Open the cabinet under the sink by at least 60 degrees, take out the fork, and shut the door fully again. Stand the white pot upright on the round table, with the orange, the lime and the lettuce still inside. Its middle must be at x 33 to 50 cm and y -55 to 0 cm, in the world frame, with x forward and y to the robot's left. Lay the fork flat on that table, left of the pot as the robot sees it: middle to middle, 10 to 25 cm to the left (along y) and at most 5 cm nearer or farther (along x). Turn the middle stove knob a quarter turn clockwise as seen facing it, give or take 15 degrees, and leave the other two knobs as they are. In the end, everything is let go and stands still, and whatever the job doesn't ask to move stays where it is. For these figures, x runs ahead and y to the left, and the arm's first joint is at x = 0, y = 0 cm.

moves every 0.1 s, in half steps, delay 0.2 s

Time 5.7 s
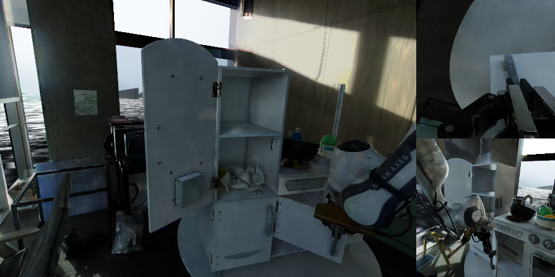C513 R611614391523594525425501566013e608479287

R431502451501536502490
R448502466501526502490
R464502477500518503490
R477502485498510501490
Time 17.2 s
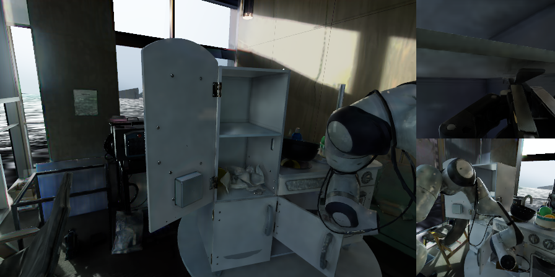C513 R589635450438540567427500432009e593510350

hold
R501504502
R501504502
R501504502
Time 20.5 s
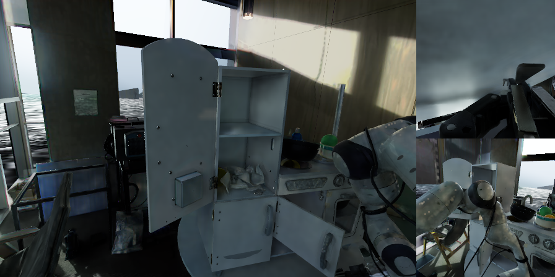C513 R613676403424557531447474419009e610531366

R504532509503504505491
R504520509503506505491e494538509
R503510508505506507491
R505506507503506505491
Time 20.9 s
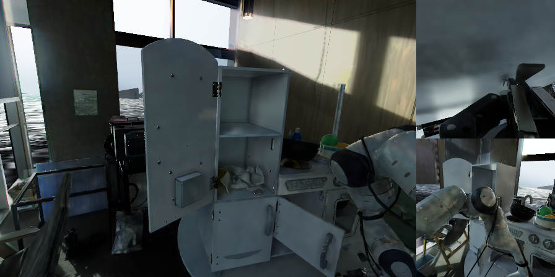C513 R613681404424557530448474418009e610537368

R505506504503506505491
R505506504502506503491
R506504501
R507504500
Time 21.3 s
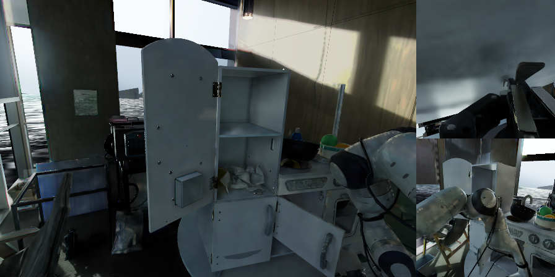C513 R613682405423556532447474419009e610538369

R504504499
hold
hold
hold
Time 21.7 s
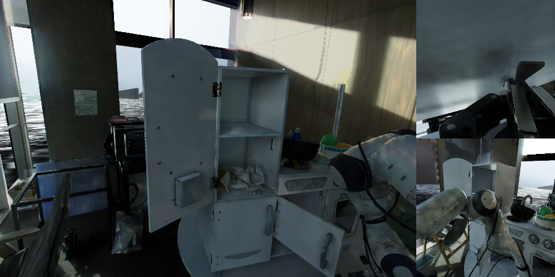C513 R614682405423554534446474420009e610540369

hold
hold
hold
hold
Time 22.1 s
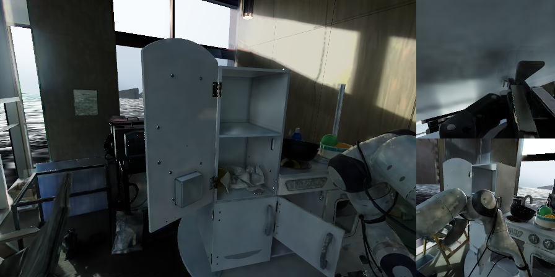C513 R613682405423554534447475419009e609540369

hold
R499500498498500501515
R499500498498500501515
R499500498498500501515
R500498500498500501506
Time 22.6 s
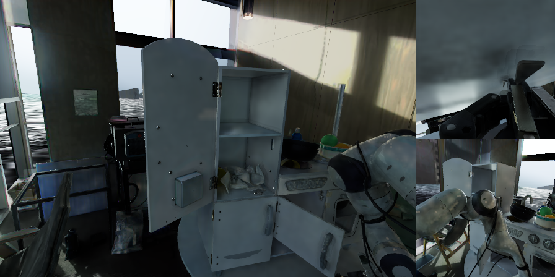C513 R613682405423555534447475419013e609540369

R501476504e484488494
R499456506e480470490
R497414507
R492378503500502500500
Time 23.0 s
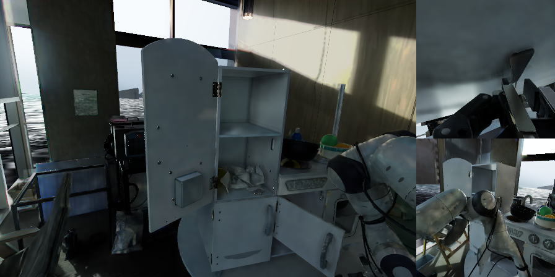C513 R614682405424556533447474420024e608539368

R482330503500504497500
R474296501500506493500
R462276502499508488494
R453268499498510484494
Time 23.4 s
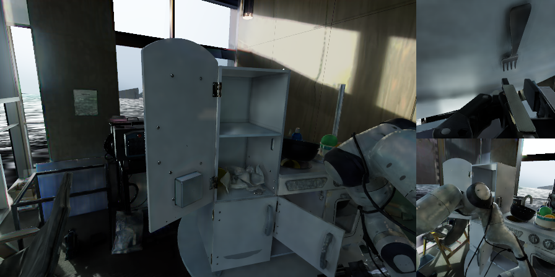C513 R614671407425558533446475420024e603530364

R444268494498510484493e549258280
R442272488497512485500e605274252
R443272486499512488495
R445270488501512492500
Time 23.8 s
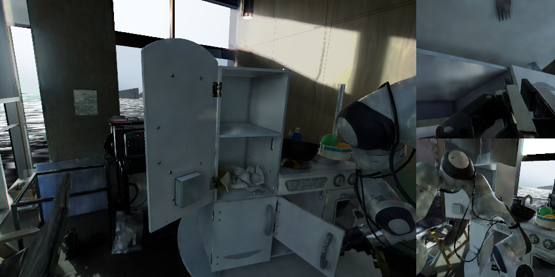C513 R610639412436570533440482422015e601501341

R449314490507508503500
R438302503513508508500
R444294504513508505500
R446316482507510493495
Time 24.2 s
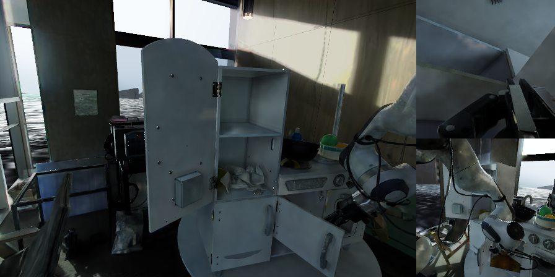C513 R607619412447578533434486426012e615483316

R440336467504512485495
R429386432497516475492
R426434403491518467500
R432482391488520462493
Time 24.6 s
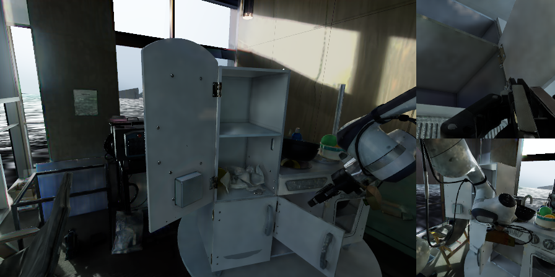C513 R595592411453581535430489429007e633480291

R440508393488520462500
R470540421491518470500
R496560446494514477500
R520576476500508486500
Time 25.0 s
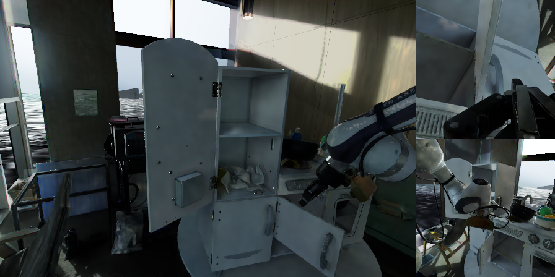C513 R580591396469590530423495436000e628480278

R532582497500506490500
R552566517501504492500
R563546533
R578524547502504496500
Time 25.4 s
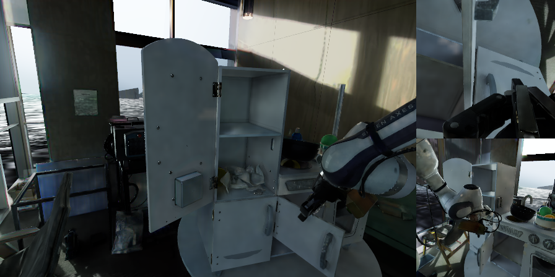C513 R582601392475592530420498440000e625479280

R587508556502506499500
R592500574503508500500
R599498587503510498500
R595498604502512496500
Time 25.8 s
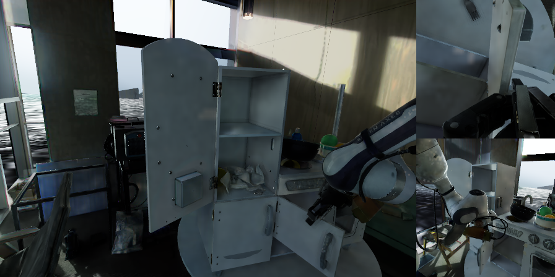C513 R592604398477592531418499443000e624479287

R588502619500512497500
R566504627499512498500
R552508630498510497500
R533510619496508498500
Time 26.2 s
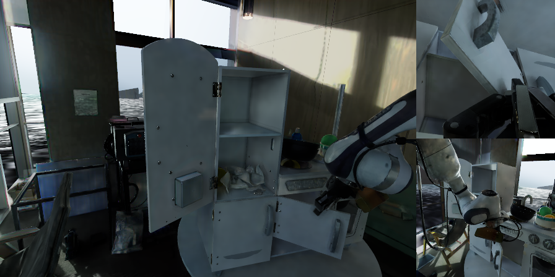C513 R603603410479591535414499449000e623479294

R519510609496506498500
R510510586
R506506570497504500500
R505504545
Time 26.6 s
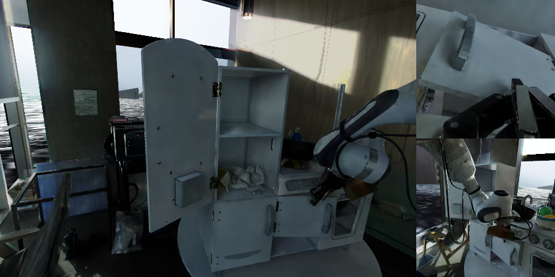C513 R607604426482592536411501454000e619480308

R504500526
R504498512
R504494509
R504494509
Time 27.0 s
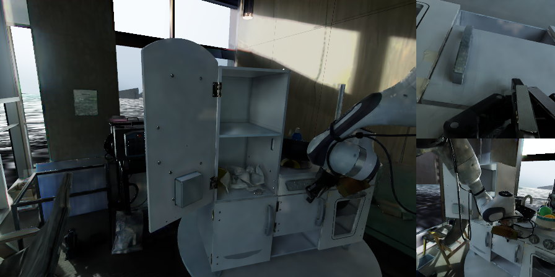C513 R608605432483592536410501456000e617482314

R504494509
R504494509
R504494509
R504494509
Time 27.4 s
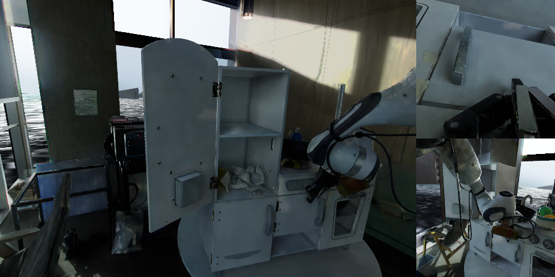C513 R608605432483592535410500456000e617482314

R504494509
R504494509
R504494509
R518488502507502503514
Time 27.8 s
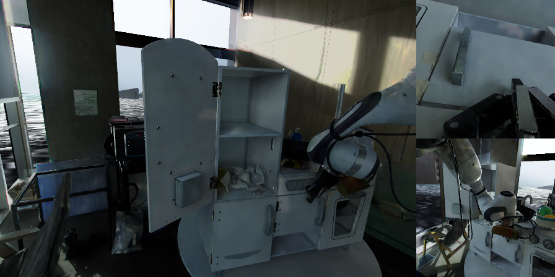C513 R608605432482592534410499456000e617482314

R533482491512504506500
R566468475523506511510
R593456458532510514500
R613448448540512518508
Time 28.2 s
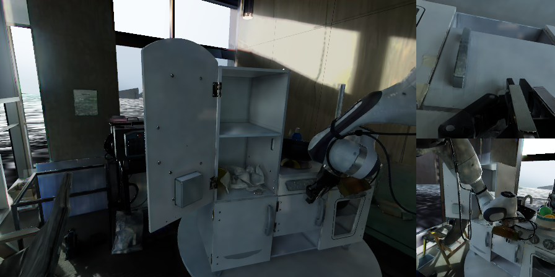C513 R610604432479591537409496458014e618482313

R588460442532508514510
R595460437534510517507
R595464451540512521506
R603466465544514527506
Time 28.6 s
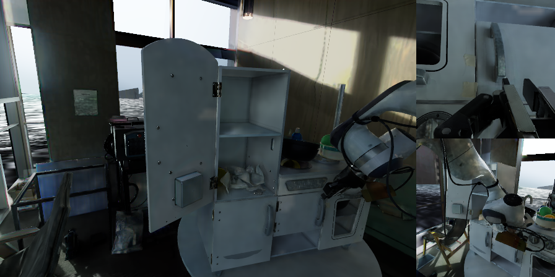C513 R625598431475581553407494464022e622480307

R605466479549514531510
R608466489549514531505
R609468498549516531511
R610470502549518531506
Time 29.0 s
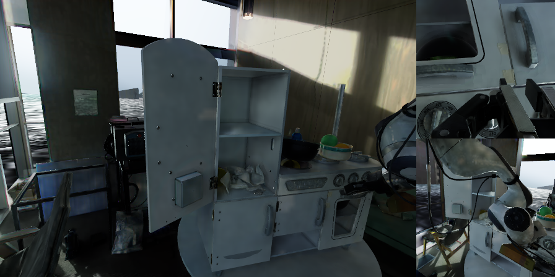C513 R641592429470563572405488471031e627480302

R598482503543516526509
R588494503536514523500
R563508502524510517505
R542516500517506513500
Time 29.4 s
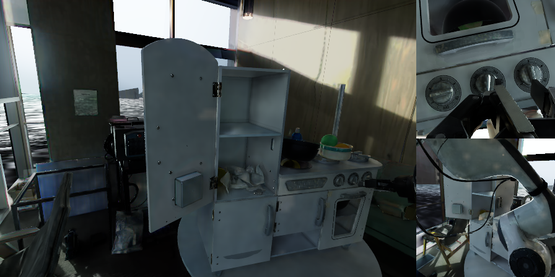C513 R661583431470532590405478476044e631481304

R518524497507502507500
R501526492
R492526489
R490524485
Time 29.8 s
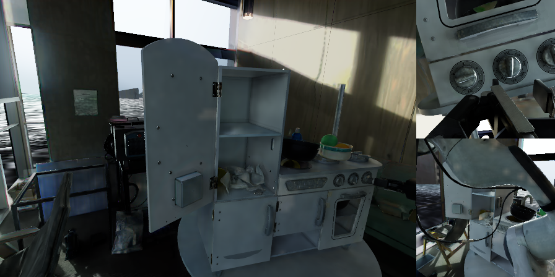C513 R667582433472523593406475477046e631482310

R490522483
R490522483
R490520483
R491516484
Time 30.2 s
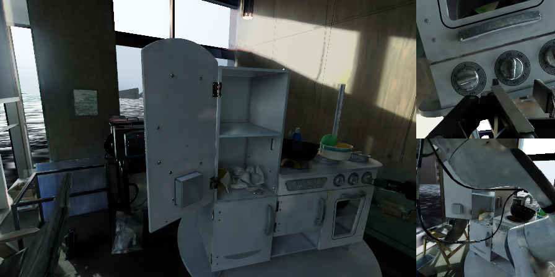C513 R668583433471523593406475477046e631482312

R493508487
R497502492
R499496498
R500494500
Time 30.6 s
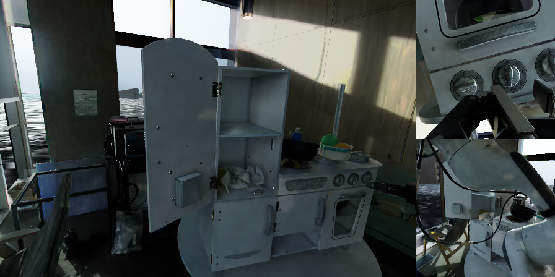C513 R666586431471524593406474477046e631482312

R498494501
R498494501
R498494501
R498494501
R500496500
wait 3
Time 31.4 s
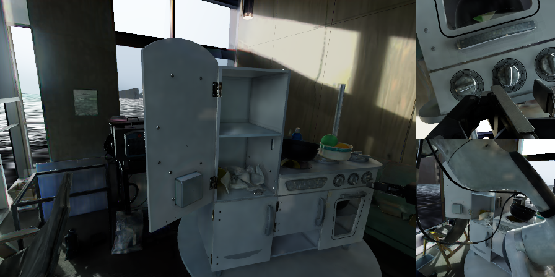C513 R666585431471523593406474477046e631482312

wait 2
R494508512499500498492
R489514525499500496492
R481522546501500492483
R475532565499500488489
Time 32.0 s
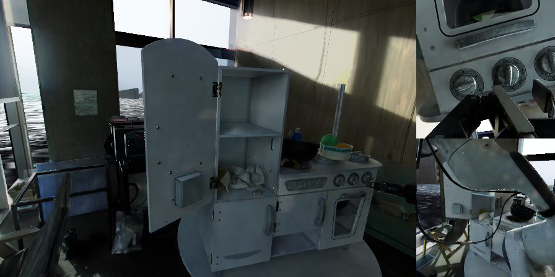C513 R666585432471523593406474477041e631482312

R476536569497500490490
R482536567496498491500
R489532560495498493500
R496526552495500493500
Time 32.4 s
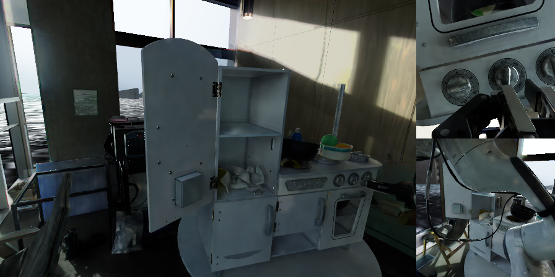C513 R663586437472521594405478477026e629483316

R498520538
R500516527
R500516520
R500516517
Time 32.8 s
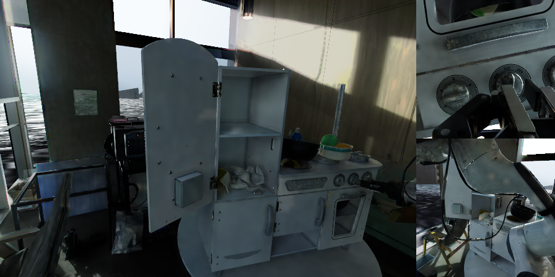C513 R662587443472522594405480477026e627485321

R499516516
R499516516
R499516513496500498474
R500514510497500500474
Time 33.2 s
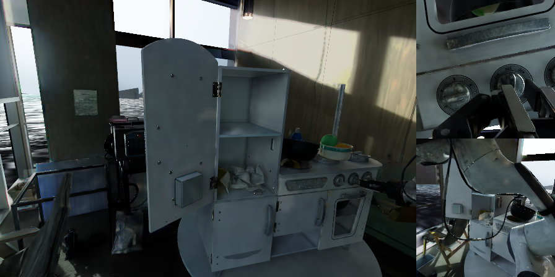C513 R662587443473522594405480477026e627485322

R500510507497500500477
R501504502498500501487
R495500496497500507491
R495500496495500513491
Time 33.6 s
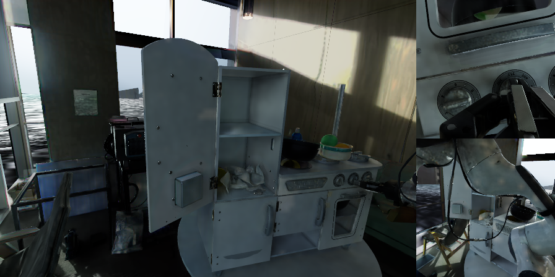C513 R662589445473523593405481477008e626486324

R494500495491500531491
R492498496486498549491
R491498494481498570491
R489496495480496586491
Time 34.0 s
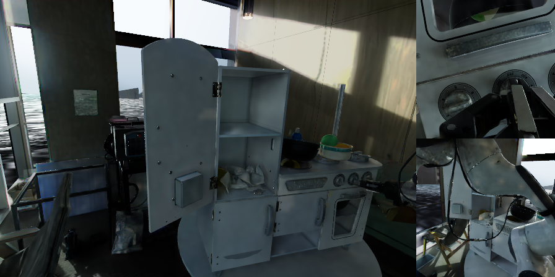C513 R662589445472523593406473479008e626486324

R489496495478494600491
R489494495476494608491
R491492494476494613491e531526539
R492492496474494615491e535528539
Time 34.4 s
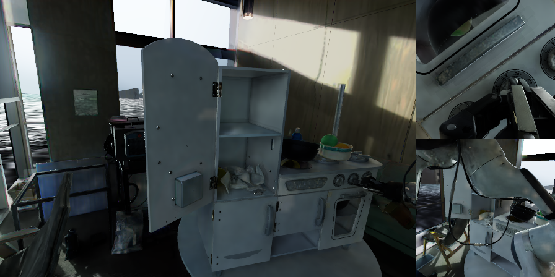C513 R661589444465519592425436485008e627488327

R494490495474494615491
R495490496474492612491
R497492495478492600491
R498492497481494587491
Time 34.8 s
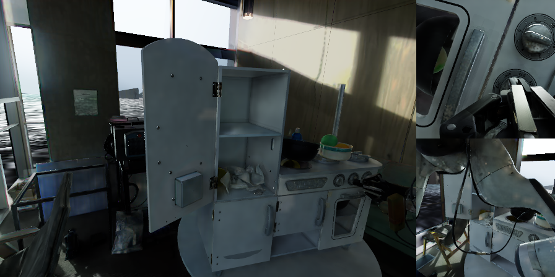C513 R660588444457507590472404494008e631491332

R498494497486496567491
R498496497490498551491
R499498498493498532491
R499498498495498521491
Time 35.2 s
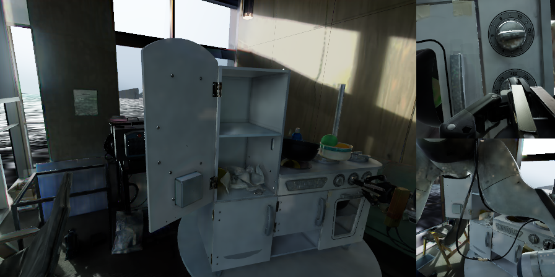C513 R660587444455498589511401503008e633494336

R499500498498498514491
R499500498498498511491
R499500498500498510491
R499500498499498508491
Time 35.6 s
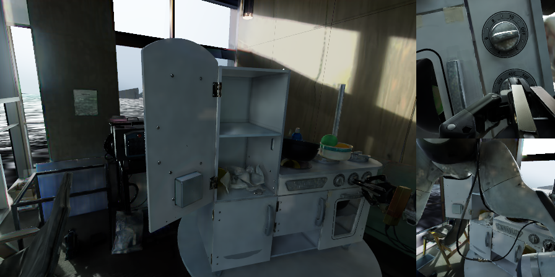C513 R660586444455496589519402505008e634494336

R499500498500498507515
R499498498500498507515
R499500498500498507515
R500496497500498507506
